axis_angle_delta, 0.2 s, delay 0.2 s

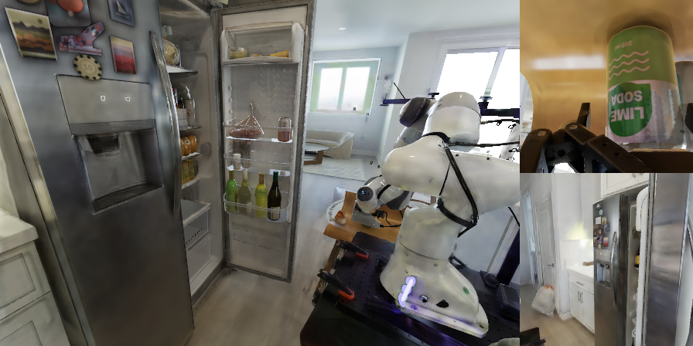R 185 -637 668, -5 -77 -64, 100 -5 -1, 88. Camera 80 633 1254, 55 -78 -30, -81 -58 2

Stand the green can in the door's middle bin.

position: 0.2 -0.5 -0.4; rotation: -0.43 -0.90 -0.11 0.5; gripper: 8.8
